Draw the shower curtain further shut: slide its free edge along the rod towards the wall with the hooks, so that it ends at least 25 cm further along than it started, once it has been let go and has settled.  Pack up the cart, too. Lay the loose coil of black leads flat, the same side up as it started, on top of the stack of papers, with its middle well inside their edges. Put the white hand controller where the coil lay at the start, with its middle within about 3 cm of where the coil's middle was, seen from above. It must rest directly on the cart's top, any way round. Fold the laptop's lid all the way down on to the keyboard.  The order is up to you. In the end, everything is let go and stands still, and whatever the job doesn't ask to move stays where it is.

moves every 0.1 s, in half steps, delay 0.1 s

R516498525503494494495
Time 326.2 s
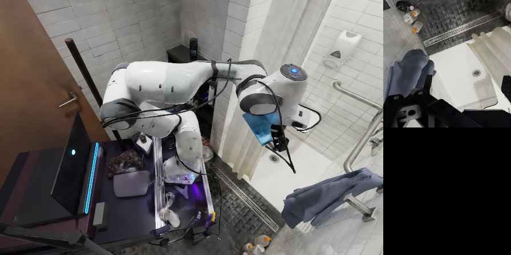C551 R581656355514599504472500596088e451596359

R532496552508488491495
R546492576510482485500
R543494570510484487500
R545494570510482485494
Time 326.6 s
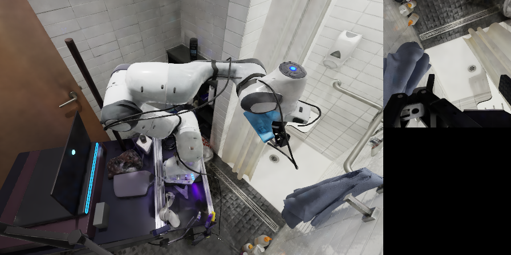C551 R584656361518598508467498594083e452595356

R551494575512482486494
R556494582513478484500
R546496568510482487500
R547496570510482487495
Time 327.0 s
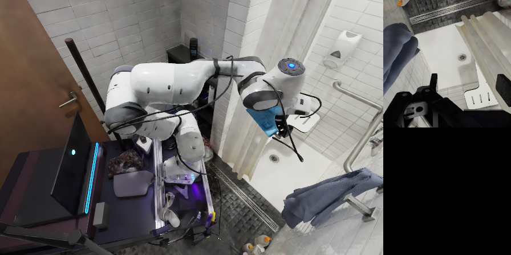C551 R590654371524596515459496591077e454594353

R551494573512480486495
R558492582515478484500
R548494568512482486500
R550494569512482486495
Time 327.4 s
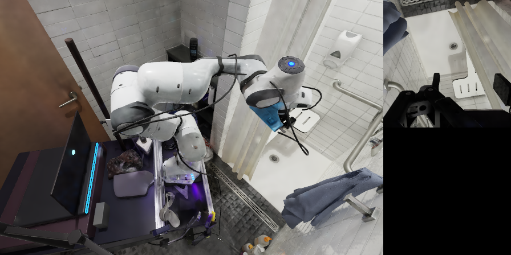C551 R597654382529593522451495587071e459592351

R551492571512480486495
R558492580515478484500
R548494564512482488500
R552492565512482488494
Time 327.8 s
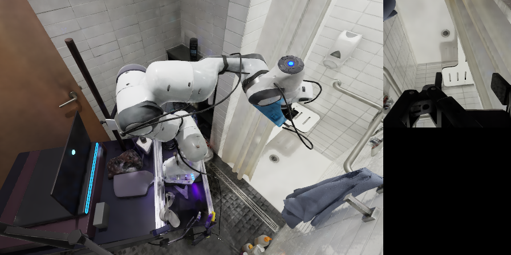C551 R603653393533590529443494582066e464590348

R558488570512480486494
R564484579513478484500
R554488565510482485500
R556490566510482485495
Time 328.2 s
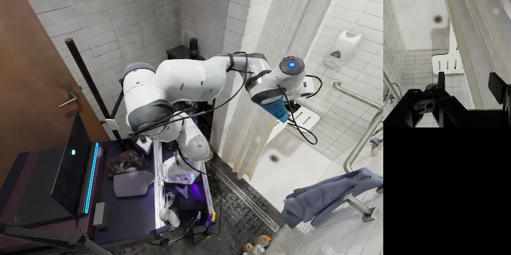C551 R608652402536586536437494577060e470588347

R560488570512482486495
R564486579515480484500
R557488564510482487500
R558490566510482487495
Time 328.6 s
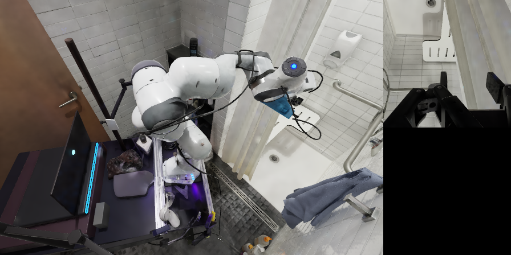C551 R615651414538581546429494570055e479585346

R564488569510482485495
R568486580511482483500
R559488564508486485500
R560490566506486487494
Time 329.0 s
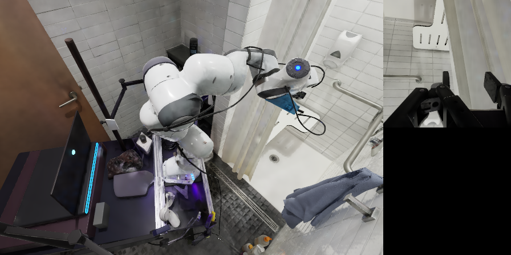C551 R621650424538576553423494563050e488583347

R564490571506488487494
R569488578508486487500
R559490562506490489500
R563492563504492488500
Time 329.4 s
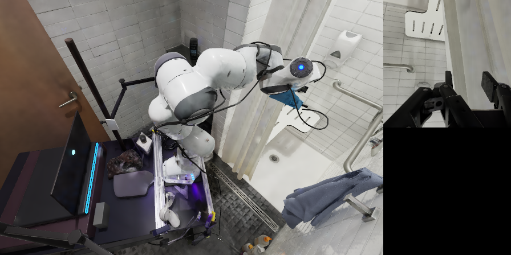C551 R627649435538571559419495558044e497582351

R566492567504492488500
R559490560504494490500
R563492565502494490500
R563494565499496492500
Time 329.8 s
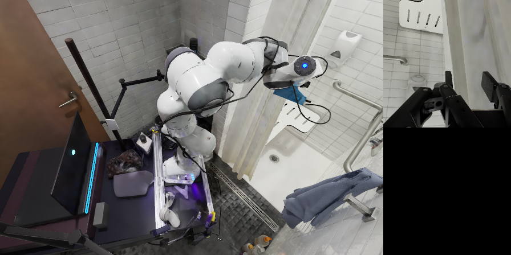C551 R633649444538569562416496555044e505581357

R561494562501496492500
R551494547499498492500
R546494540499498494500
R541494533
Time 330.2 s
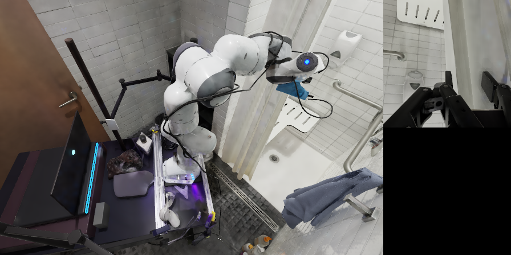C551 R638649452538568563415498553044e510580365

R537492532
R534492530
R528492529
R524492528
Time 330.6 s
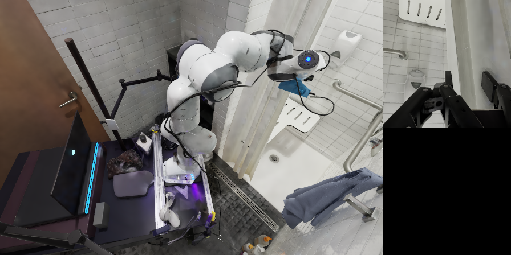C551 R642649455539568562416499554044e513581370

R522492528
R520492529
R520492528
R515492523
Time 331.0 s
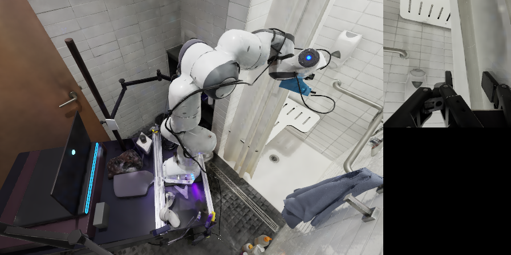C551 R644649458540568562416499554044e514581373

R511494518
R508494515
R506494513
R506492511
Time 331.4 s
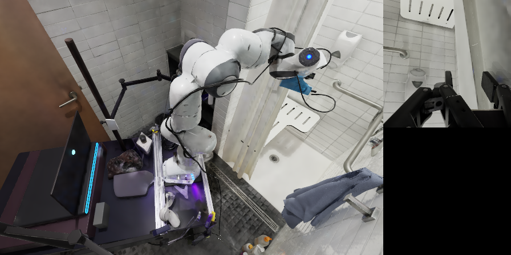C551 R645649459540568562416500554044e515581375

R506492511
R505494509
R505496507
R502500502
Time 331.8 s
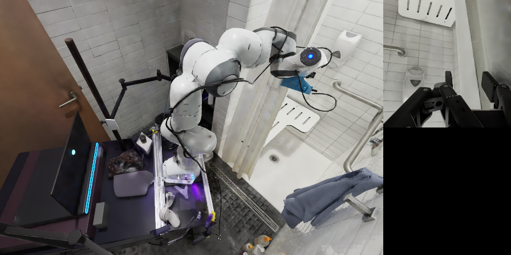C551 R645648460539567563415500553044e515581375

R500500500
hold
R498500500500500500460
R498500498500500500460
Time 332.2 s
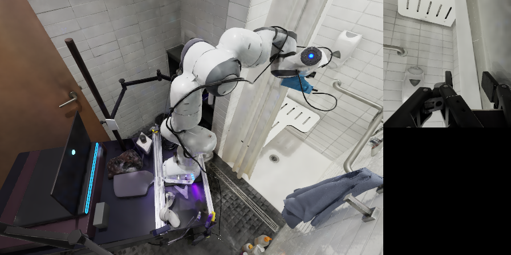C551 R646648460539567563415500553042e515582376

R500500498500500500460
R501500496500500500469
R501500496500500500479
R501500496500500500490
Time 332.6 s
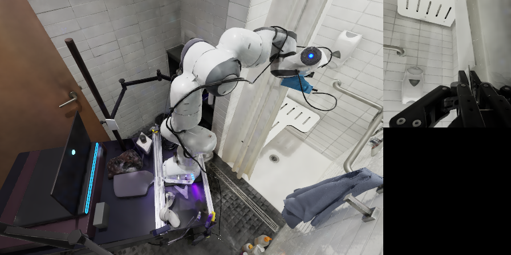C551 R646648461539567563415500552007e515582376

R511500480502502500495
R522500461
R540500440
R553500423
